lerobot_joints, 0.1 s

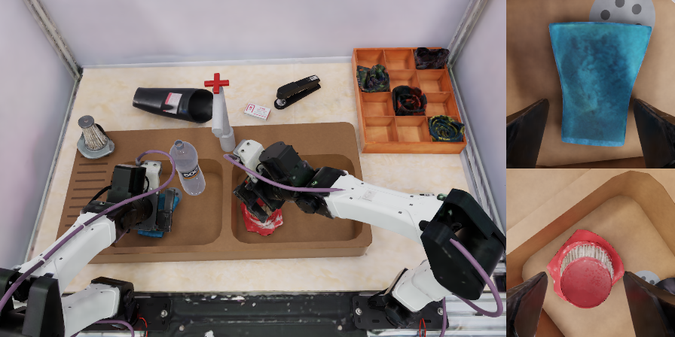R joints 50 85 53 -12 -3 -4, 246 -3 111, 41 58 -70, 82 -57 0, 76. L joints -11 64 26 -22 -3 -2, 226 266 30, 51 -6 -86, -14 -99 -2, 83. Camera -167 -31 964, 49 4 -87, 0 -100 -5
{"right_j1.pos": 50.3, "right_j2.pos": 85.4, "right_j3.pos": 53.3, "right_j4.pos": -12.2, "right_j5.pos": -2.6, "right_j6.pos": -4.3, "right_grip.pos": 88, "left_j1.pos": -11.2, "left_j2.pos": 64.0, "left_j3.pos": 26.3, "left_j4.pos": -21.5, "left_j5.pos": -2.8, "left_j6.pos": -2.3, "left_grip.pos": 96}

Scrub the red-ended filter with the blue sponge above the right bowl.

{"right_j1.pos": 50.3, "right_j2.pos": 85.5, "right_j3.pos": 52.9, "right_j4.pos": -11.7, "right_j5.pos": -2.5, "right_j6.pos": -4.4, "right_grip.pos": 89, "left_j1.pos": -10.9, "left_j2.pos": 64.4, "left_j3.pos": 25.9, "left_j4.pos": -21.7, "left_j5.pos": -1.8, "left_j6.pos": -2.0, "left_grip.pos": 96}
